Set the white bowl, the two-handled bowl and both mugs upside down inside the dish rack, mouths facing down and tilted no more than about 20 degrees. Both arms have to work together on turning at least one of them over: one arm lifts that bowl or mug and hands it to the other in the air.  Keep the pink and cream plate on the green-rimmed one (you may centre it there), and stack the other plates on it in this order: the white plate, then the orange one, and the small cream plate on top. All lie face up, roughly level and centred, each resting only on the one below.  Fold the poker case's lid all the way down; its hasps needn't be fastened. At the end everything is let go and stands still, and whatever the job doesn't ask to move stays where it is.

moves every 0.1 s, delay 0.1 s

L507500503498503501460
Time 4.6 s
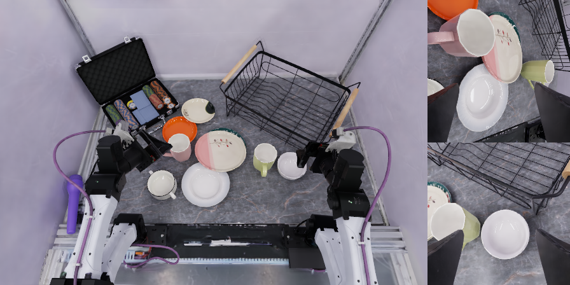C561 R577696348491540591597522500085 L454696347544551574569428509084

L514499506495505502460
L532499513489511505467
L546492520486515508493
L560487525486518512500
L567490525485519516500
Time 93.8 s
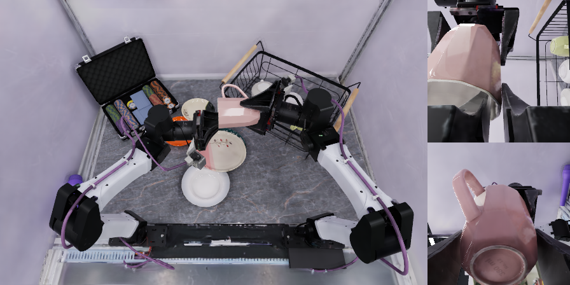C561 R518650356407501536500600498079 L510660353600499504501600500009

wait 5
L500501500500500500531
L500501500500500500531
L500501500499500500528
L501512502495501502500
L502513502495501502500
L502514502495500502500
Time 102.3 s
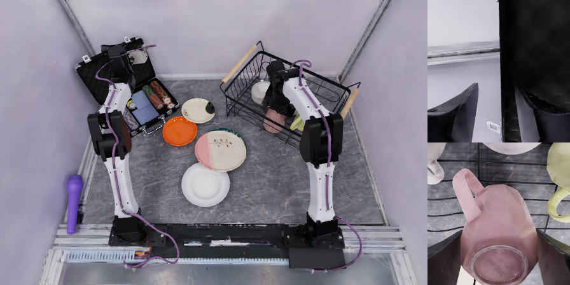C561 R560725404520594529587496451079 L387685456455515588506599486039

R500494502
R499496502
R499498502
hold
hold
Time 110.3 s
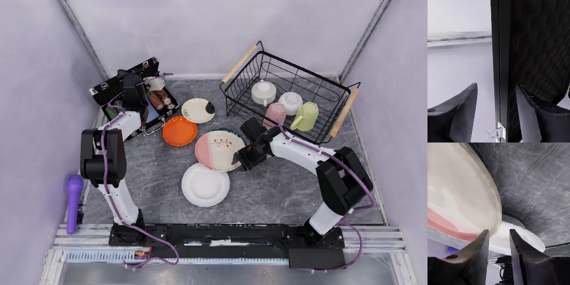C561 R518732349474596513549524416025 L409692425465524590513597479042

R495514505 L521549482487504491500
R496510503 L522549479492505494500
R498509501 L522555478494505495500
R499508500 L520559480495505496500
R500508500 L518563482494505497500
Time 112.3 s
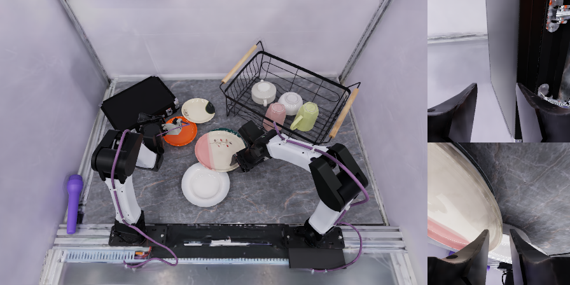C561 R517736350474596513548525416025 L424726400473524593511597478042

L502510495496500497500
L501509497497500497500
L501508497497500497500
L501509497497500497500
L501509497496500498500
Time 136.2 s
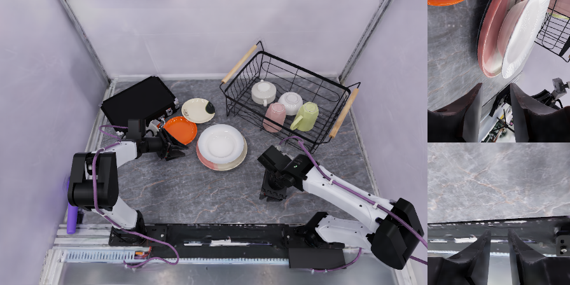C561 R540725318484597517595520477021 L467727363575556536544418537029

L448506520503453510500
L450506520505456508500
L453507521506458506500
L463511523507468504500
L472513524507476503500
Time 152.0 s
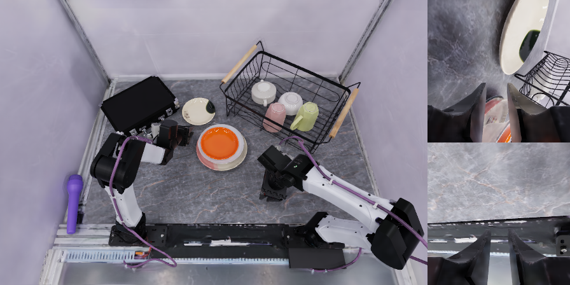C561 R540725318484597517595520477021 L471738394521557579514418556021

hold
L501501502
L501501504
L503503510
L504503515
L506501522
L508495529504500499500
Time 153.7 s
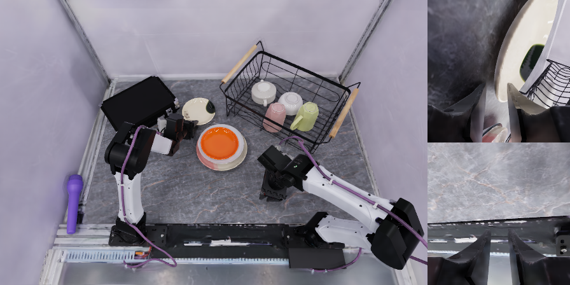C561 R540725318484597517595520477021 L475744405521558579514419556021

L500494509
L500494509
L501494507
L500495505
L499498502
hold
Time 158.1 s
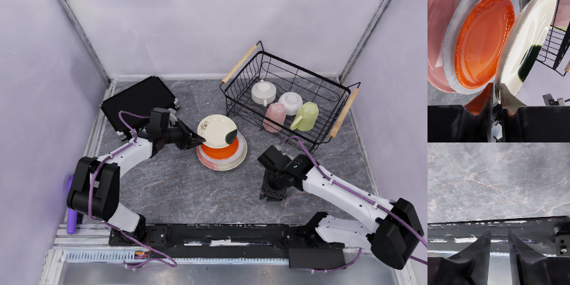C561 R540725318484597517595520477021 L487716368569559541551420531005

L507503490500506496495
L507502490500505496495
L508502490500505496495
L507501490500505496495
L506501492500504497495
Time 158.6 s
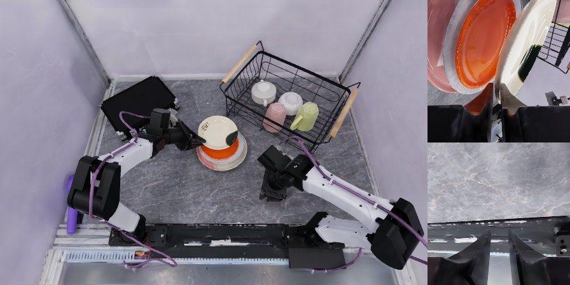C561 R540725318484597517595520477021 L487717367571559539551419530005

L505499495500503497495
L504499498
L503499498
L501501498
L501501499
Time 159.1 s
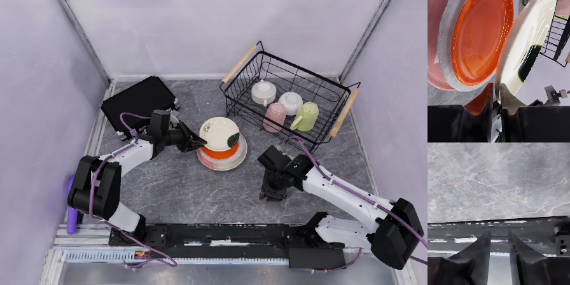C561 R540725318484597517595520477021 L488717366574556537549417527005

L500501499
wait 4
L499504500
L500507500
L501514500
L502520500
L502523501499499499495
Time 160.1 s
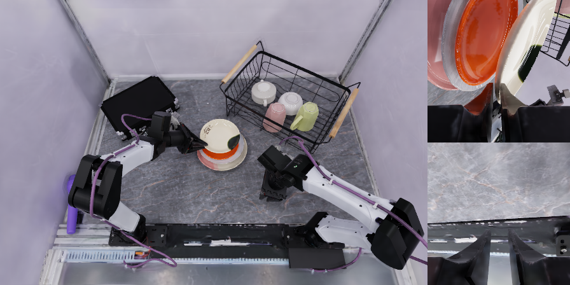C561 R540725318484597517595520477021 L489719365574557536549418528005

L502522502
L502515505
L502508505503499499495
L502502506503499499495
L501500505503499499495
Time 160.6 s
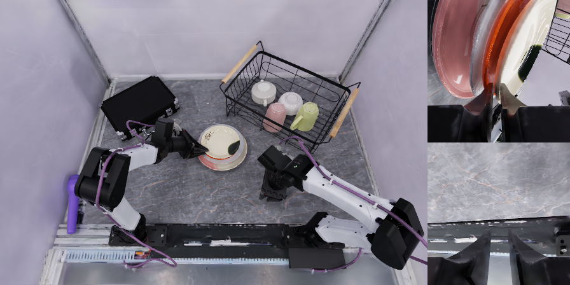C561 R540725318484597517595520477021 L489727364574557535549418530005

L501500504
L500501503
L500501502
L500501502
L500501502
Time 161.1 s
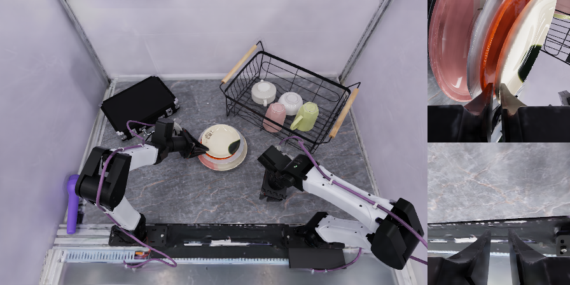C561 R540725318484597517595520477021 L489727365574556536549417528005

L499501502
hold
hold
L499500501500499500517
L499500501500499500517
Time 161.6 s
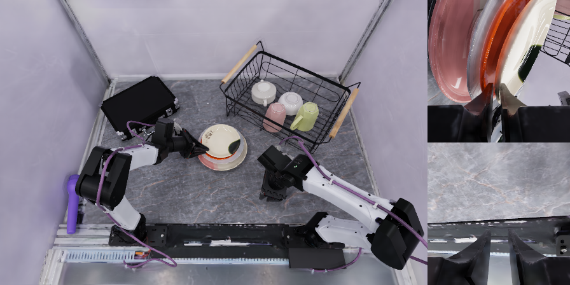C561 R540725318484597517595520477021 L490727365574556536548417529006

L499499501500499501515
L499501499498500502500
L498500498495500506500
L497499497493500510500
L495498496489500516500
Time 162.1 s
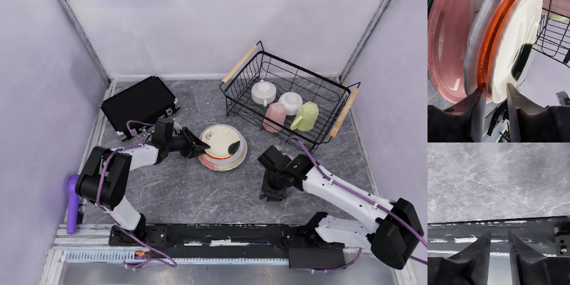C561 R540725318484597517595520477021 L490727366574557536549418530021

L493497496488500522500
L490497494486500525500
L487497492486500527500
L481495488486500524500
L476495483486500522500
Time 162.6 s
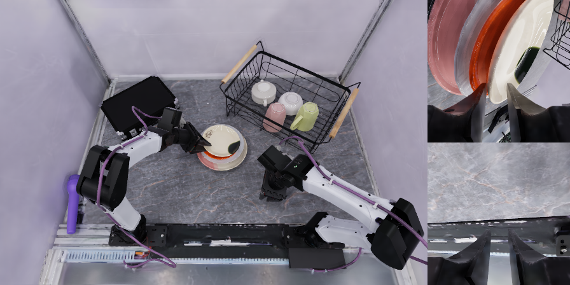C561 R540725318484597517595520477021 L490723367560575529564434538021

L470489476488500518500
L467479472490501514500
L467467470494501510500
L468457470497501507500
L472462475498500506500
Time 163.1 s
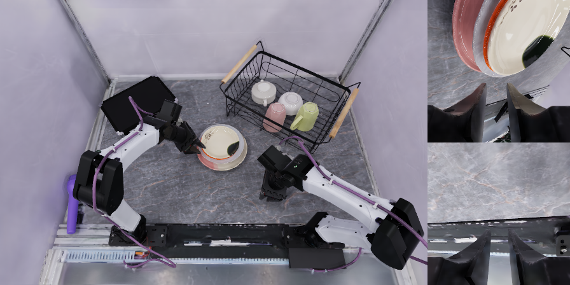C561 R540725318484597517595520477021 L483716360552583522571444543021

L477471478497500506500
L483486483495501506500
L485494487495501505500
L487497491496500505500
L488496493497500504500
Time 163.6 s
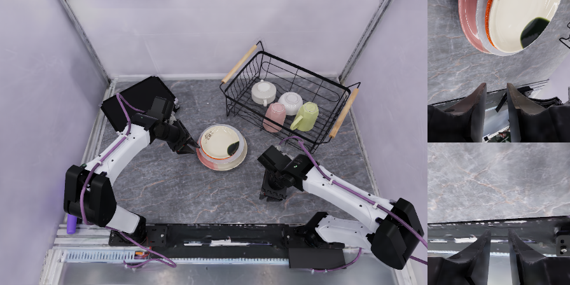C561 R540725318484597517595520477021 L480709356550584521572446543021

L490495494498500504500
L490495494498500504500
L491496495499500503500
L493497496499500503500
L495499496
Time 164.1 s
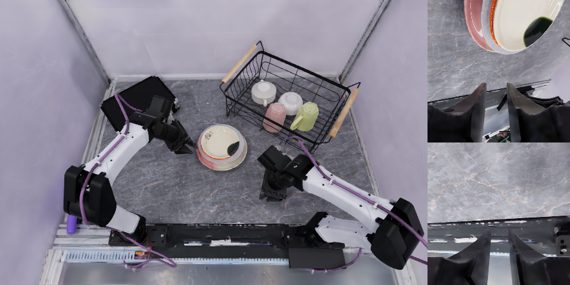C561 R540725318484597517595520477021 L478708355549585520573448543021

L498500497
hold
hold
hold
hold
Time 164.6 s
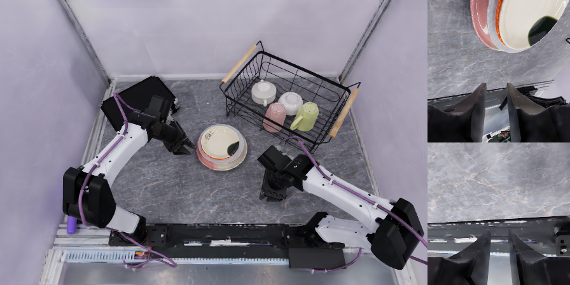C561 R540725318484597517595520477021 L478708354547586519574449544021

hold
hold
hold
hold
hold
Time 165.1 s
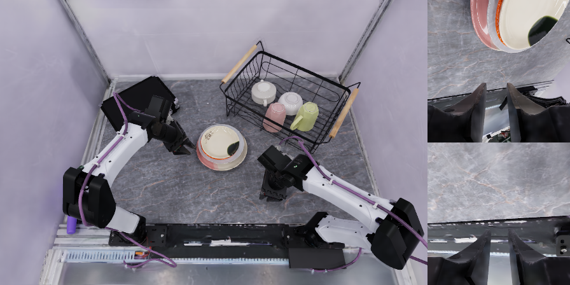C561 R540725318484597517595520477021 L478708354547586519574449544021

hold
hold
hold
hold
hold
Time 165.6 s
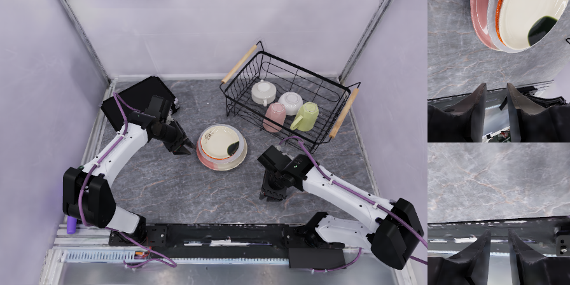C561 R540725318484597517595520477021 L478708354547586520574449544021

done
